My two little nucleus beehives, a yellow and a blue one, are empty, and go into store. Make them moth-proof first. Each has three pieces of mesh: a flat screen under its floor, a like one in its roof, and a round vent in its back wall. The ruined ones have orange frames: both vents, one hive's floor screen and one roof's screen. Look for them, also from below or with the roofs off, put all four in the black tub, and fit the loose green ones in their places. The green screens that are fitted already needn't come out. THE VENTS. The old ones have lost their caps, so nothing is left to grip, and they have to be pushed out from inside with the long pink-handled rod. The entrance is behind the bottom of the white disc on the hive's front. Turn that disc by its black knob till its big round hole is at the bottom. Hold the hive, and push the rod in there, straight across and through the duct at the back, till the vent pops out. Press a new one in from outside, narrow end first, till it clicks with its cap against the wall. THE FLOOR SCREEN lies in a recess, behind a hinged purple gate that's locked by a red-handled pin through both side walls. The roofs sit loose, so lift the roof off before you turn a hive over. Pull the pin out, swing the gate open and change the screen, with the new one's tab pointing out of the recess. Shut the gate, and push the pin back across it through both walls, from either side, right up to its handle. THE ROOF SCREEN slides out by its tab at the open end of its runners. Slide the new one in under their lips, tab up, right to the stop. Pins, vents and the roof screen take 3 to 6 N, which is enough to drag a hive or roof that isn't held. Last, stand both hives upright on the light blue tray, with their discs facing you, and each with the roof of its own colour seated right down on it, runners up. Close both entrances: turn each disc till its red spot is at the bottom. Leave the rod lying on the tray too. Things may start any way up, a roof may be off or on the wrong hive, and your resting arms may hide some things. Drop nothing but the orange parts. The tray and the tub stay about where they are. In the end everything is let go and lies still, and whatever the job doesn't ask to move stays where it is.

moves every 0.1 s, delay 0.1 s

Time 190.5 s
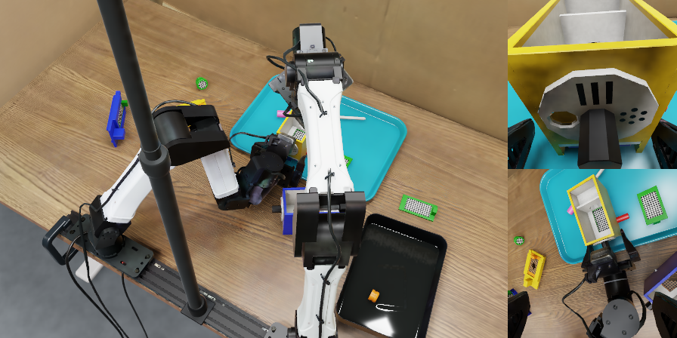C557 R521700415498589546561538430090 L518761433546531583587505450088

L478469480500508502500
L475463488499512502500
L477458496498518502500
L480456502498523502500
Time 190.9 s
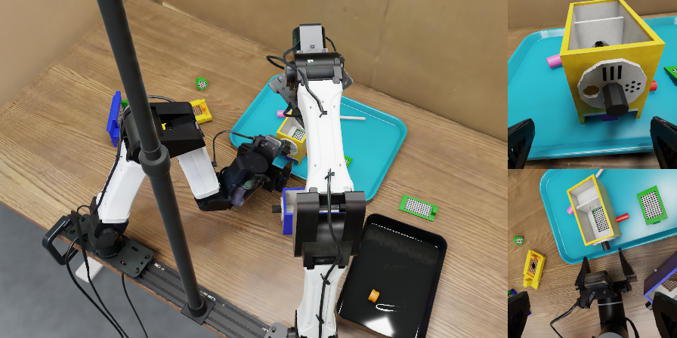C557 R521700415498589546561538430090 L510754428550535580583507445088

L485461504497527502500
L490468503497531502500
L501467507499534500500
L508464511501535499500
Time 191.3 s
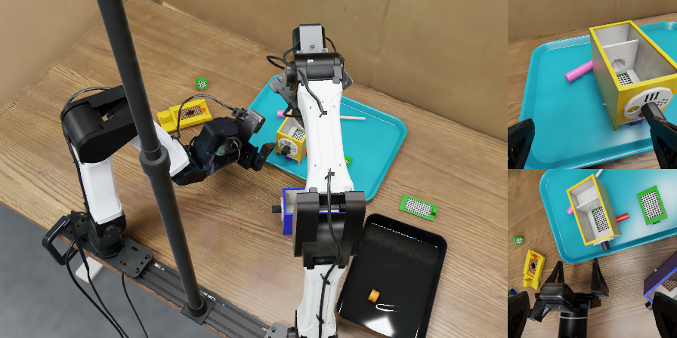C557 R521701415498589546561538430090 L500743436563542566570506429088

L512473512500536499493
L513479513500537498493
L510485512500537499489
L509493512499537500492
